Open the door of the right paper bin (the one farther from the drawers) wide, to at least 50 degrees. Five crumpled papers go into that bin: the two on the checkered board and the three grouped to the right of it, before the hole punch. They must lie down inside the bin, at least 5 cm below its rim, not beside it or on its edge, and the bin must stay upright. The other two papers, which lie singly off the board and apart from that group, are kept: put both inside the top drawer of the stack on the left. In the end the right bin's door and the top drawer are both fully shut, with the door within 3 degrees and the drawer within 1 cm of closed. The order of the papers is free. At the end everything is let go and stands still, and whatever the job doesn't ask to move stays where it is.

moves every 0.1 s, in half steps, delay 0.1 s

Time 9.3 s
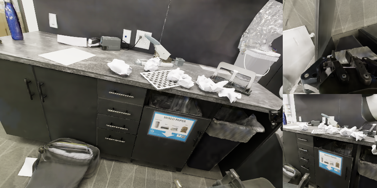C532 R700602378523597507411518541036e632468298

R339366519452406493540
R349378529455404499535
R357386539458402504527
R367396558463402509518
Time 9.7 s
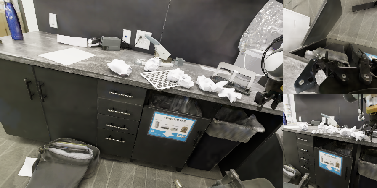C532 R675581386527596498404527493070e617458294

R370406578467400517510
R376420597472400524500
R380432613475400529500
R394450624480404530500
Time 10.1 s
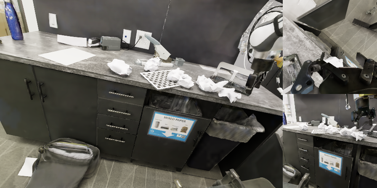C532 R652564399525597495423517439088e610456295

R402466633484406533500
R420482625488418532500
R433490614492428531500
R451494591495446528500
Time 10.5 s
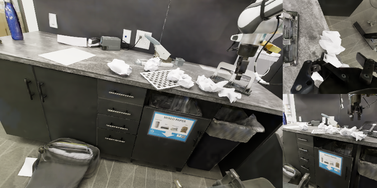C532 R638557417516599498456505410088e612461303

R463494569496458524500
R475496543496472517500
R482496524497482514500
R485496511497488512500
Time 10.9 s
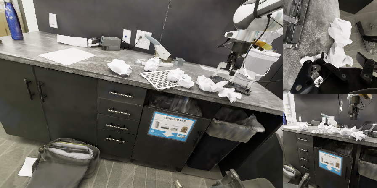C532 R634557426509600499473502404088e615467309

R486494505498492510500
R485494501496492509500
R486494499496494509500
R490496500498494508500
